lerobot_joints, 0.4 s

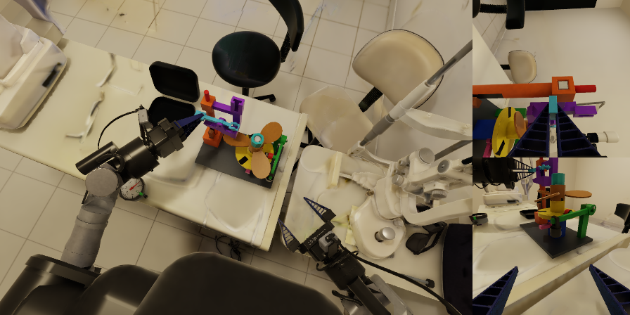R joints -1 -65 48 -101 -16 -38 -74, 301 -136 54, 57 82 -7, 82 -57 2, 102. L joints 8 23 11 -121 92 36 63, 437 190 212, 86 -51 -1, 0 -3 100, 10. Camera 163 0 786, 32 10 -94, 31 -95 0
{"right_j1.pos": -1.3, "right_j2.pos": -64.7, "right_j3.pos": 48.2, "right_j4.pos": -100.6, "right_j5.pos": -16.2, "right_j6.pos": -37.9, "right_j7.pos": -73.5, "right_grip.pos": 99, "left_j1.pos": 8.2, "left_j2.pos": 22.9, "left_j3.pos": 11.3, "left_j4.pos": -120.9, "left_j5.pos": 92.5, "left_j6.pos": 35.8, "left_j7.pos": 62.9, "left_grip.pos": 10}

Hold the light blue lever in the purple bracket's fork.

{"right_j1.pos": -0.9, "right_j2.pos": -65.0, "right_j3.pos": 48.0, "right_j4.pos": -101.1, "right_j5.pos": -16.3, "right_j6.pos": -37.9, "right_j7.pos": -73.7, "right_grip.pos": 96, "left_j1.pos": 8.2, "left_j2.pos": 22.7, "left_j3.pos": 11.2, "left_j4.pos": -120.5, "left_j5.pos": 92.7, "left_j6.pos": 35.8, "left_j7.pos": 63.2, "left_grip.pos": 0}
